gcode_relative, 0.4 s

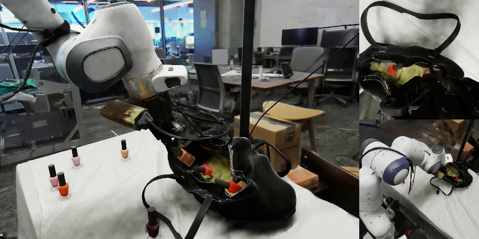R 607 6 159, 34 2 -94, -13 99 -3, 17. Camera 319 -477 421, 51 80 -31, 84 -55 -4

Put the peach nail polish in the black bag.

G91 G1 X38.2 Y-17.8 Z-30.7 A1.2 B-3.5 C-2.0 S0.0
